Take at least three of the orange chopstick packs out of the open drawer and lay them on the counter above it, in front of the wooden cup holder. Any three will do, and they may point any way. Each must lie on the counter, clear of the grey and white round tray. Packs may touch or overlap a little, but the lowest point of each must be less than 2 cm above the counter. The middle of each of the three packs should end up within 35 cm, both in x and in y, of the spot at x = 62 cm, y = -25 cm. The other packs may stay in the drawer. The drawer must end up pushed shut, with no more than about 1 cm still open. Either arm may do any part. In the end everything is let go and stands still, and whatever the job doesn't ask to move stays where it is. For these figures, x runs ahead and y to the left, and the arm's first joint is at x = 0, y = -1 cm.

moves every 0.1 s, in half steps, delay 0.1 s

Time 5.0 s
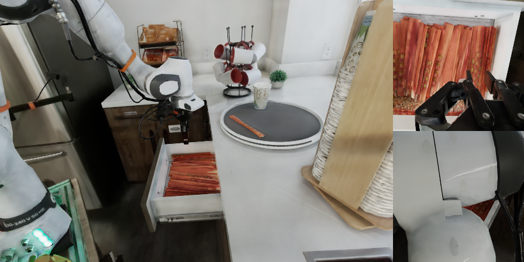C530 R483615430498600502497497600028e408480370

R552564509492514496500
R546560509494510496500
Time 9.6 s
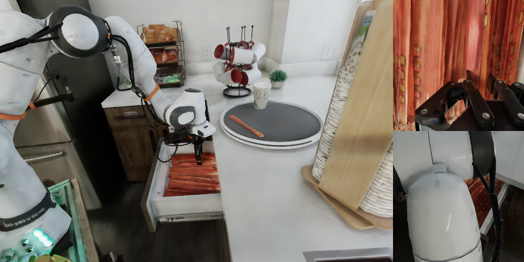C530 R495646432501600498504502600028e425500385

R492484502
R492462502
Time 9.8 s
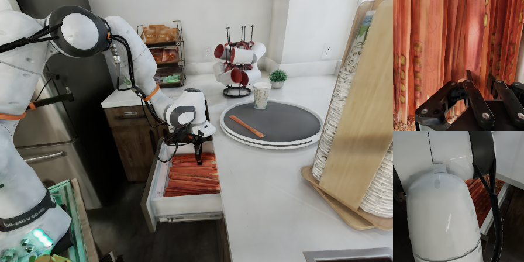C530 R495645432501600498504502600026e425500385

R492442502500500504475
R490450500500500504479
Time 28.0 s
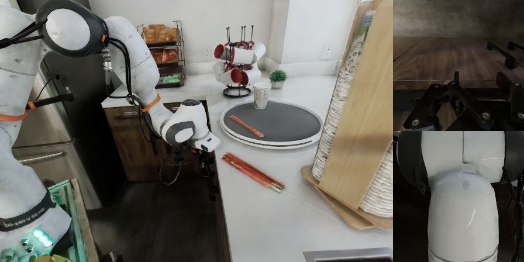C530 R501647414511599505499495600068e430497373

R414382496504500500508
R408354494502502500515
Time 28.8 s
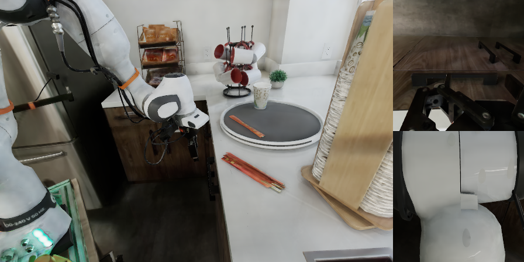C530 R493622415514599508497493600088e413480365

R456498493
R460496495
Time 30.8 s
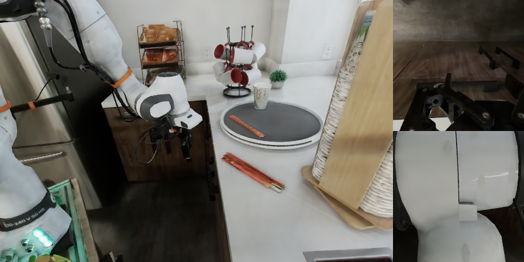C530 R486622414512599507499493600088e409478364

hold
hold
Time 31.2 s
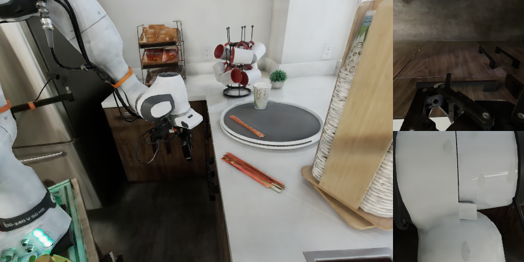C530 R487622414512599507499493600088e410478364

hold
hold
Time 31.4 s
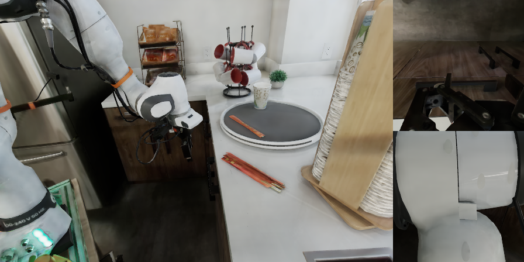C530 R487622414512599507499493600088e410478364

done
